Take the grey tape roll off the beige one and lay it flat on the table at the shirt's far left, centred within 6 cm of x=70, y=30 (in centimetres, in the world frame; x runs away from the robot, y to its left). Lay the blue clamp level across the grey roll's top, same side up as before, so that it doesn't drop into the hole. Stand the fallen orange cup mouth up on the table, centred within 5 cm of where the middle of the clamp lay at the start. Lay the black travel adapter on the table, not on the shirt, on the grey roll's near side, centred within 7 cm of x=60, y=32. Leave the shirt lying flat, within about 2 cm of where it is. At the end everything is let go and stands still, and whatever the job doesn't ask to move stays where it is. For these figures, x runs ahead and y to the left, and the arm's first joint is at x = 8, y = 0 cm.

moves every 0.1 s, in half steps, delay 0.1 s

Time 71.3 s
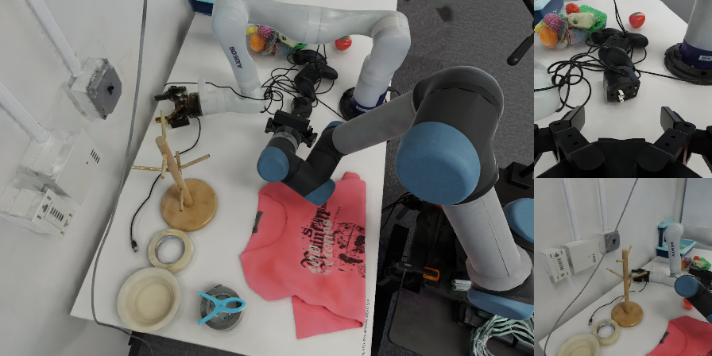C564 R516737414521557580595508469085

R543486556474450527500
R540486553477452526500
R530486541483462520500
R524488531487470516500
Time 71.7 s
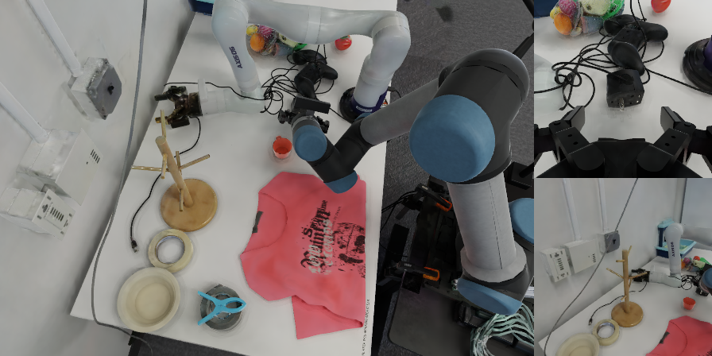C564 R521737420499567575598516487085

R515488519492480511500
R510490512496488507500
R505492507498494504500
R503492504
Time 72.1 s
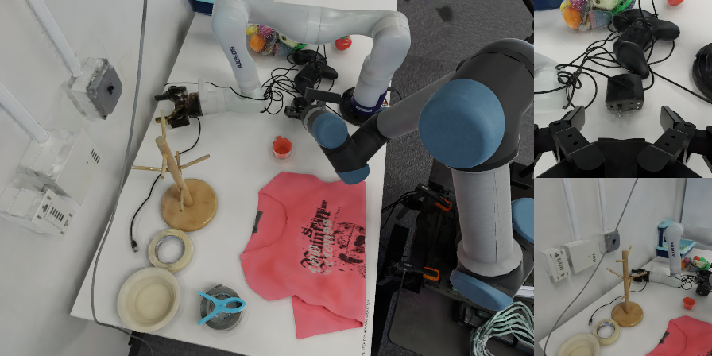C564 R523736423489570571598521495085

R502494501
R500494500
R500494500
R500496500
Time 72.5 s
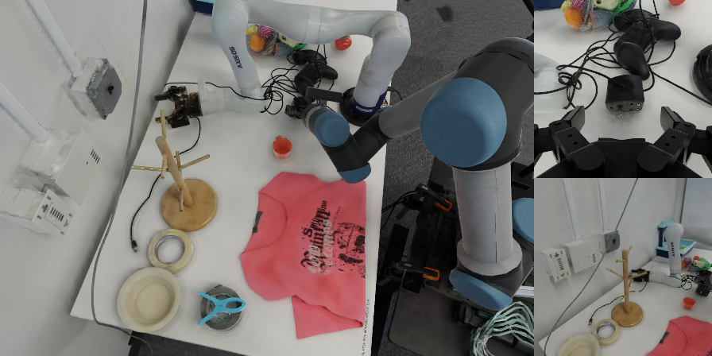C564 R524736424488570570598521496085

hold
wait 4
R499510506500502500500
R496518512499504497500
R494536524499506493500
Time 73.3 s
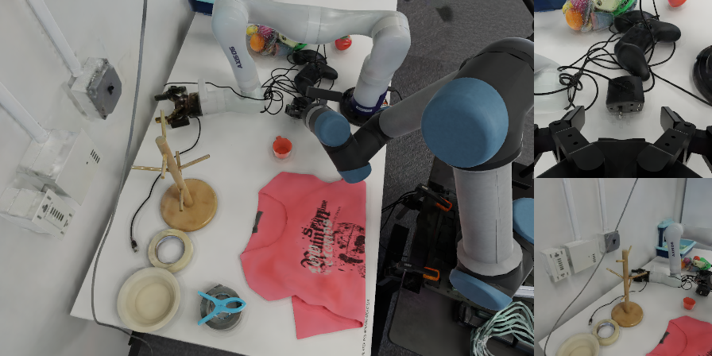C564 R524735424488570571598521496085

R491550534498510490500
R491556538498508490500
R493556539500508491500
R493552539499506493500
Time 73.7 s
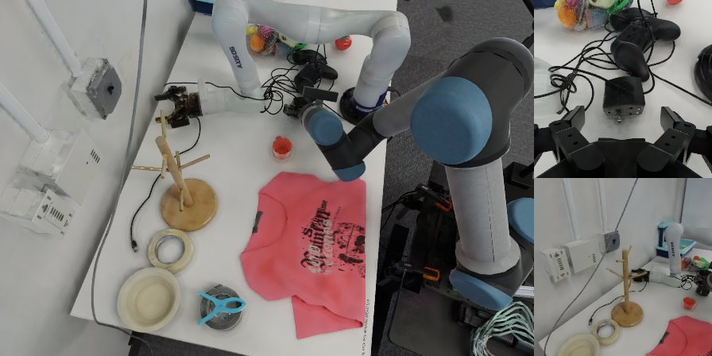C564 R523740427492570571598518493085

R496550538500504496500
R496546538
R497546539
R497540537
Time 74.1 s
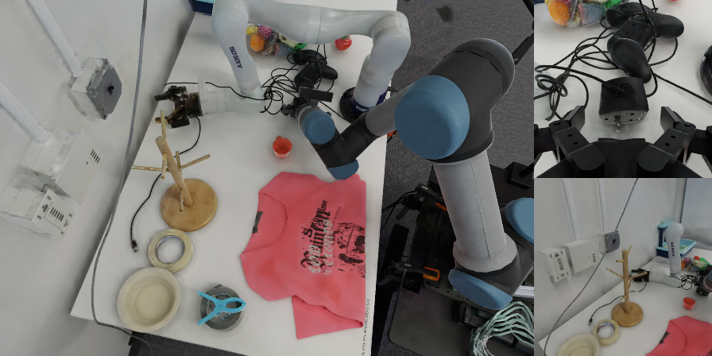C564 R522745432495570571598516491085

R497536532
R497526523
R499518515
R500512509
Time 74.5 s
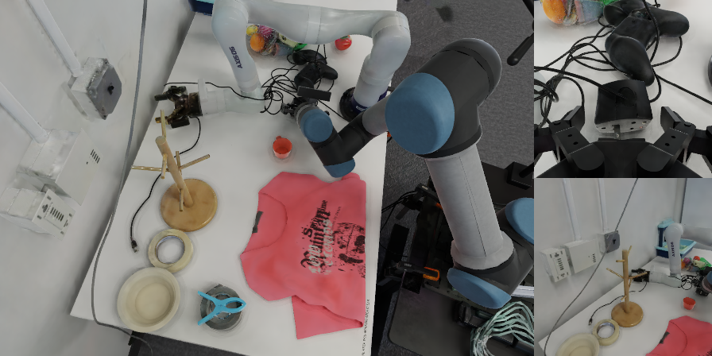C564 R522749435495570571598516491085

R500508504
R499506502498500499460
R500504500498500499460
R500504500498500499460
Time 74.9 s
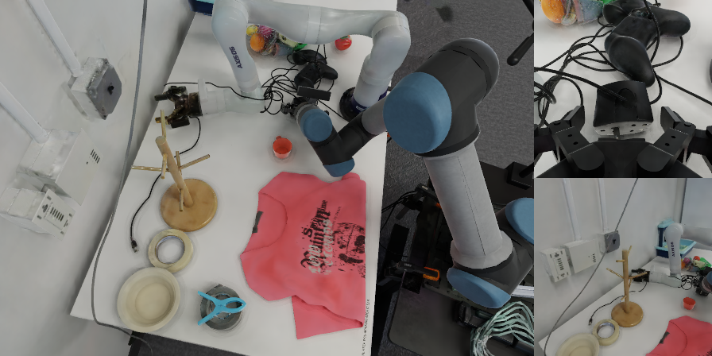C564 R522750436495570571598516491085

hold
R500502500500500500460
R500502500500500500460
R501496489500500500460
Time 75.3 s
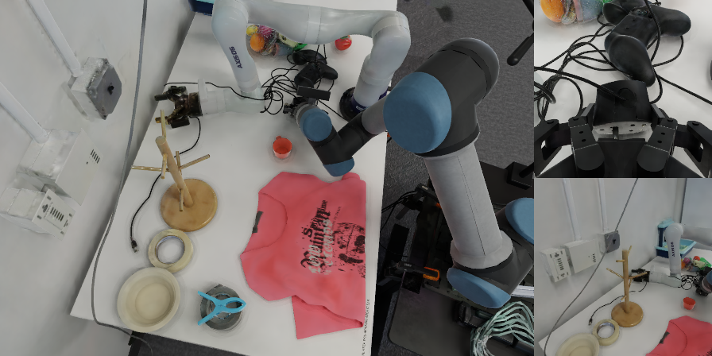C564 R522750436495570571598516491058

R500492482500500500460
R502476467
R503460456
R502444454
